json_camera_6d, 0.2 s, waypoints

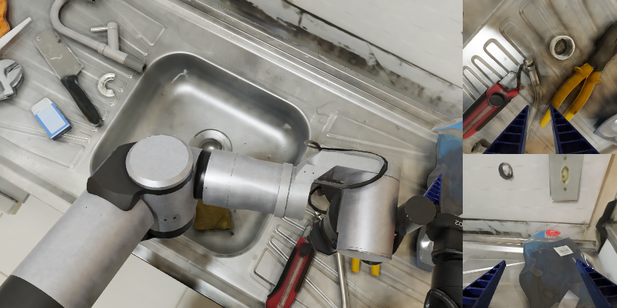R 399 61 821, 33 -78 53, 93 35 -6, 103. L 194 150 875, 7 26 96, 93 -37 4, 32. Camera 1029, 0 -29 -96
{"right": {"position": [0.399, 0.061, 0.821], "rotation": [0.133, -0.512, -0.849, 0.934, 0.351, -0.065], "gripper": 0.103}, "left": {"position": [0.194, 0.150, 0.875], "rotation": [-0.370, -0.890, 0.265, 0.927, -0.374, 0.037], "gripper": 0.032}}

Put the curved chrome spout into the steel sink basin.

{"right": {"position": [0.399, 0.061, 0.821], "rotation": [0.133, -0.512, -0.849, 0.934, 0.351, -0.065], "gripper": 0.103}, "left": {"position": [0.193, 0.154, 0.890], "rotation": [-0.378, -0.888, 0.262, 0.924, -0.378, 0.052], "gripper": 0.032}}
